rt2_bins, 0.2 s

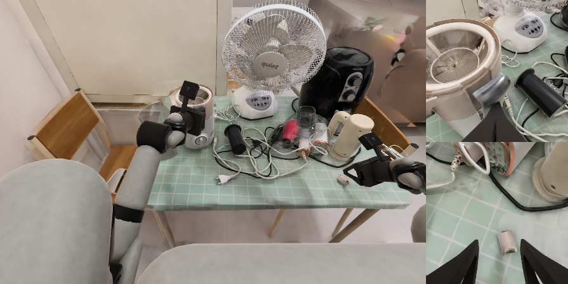R 465 -390 85, 60 21 -77, 33 -94 0, 41. L 595 102 204, 81 -39 -44, -44 -90 -1, 0. Base. Camera 63 59 632, 70 0 -72, -1 -100 0

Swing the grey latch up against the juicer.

0 128 128 128 128 128 128 141 135 130 133 132 133 126 255 128 128 128
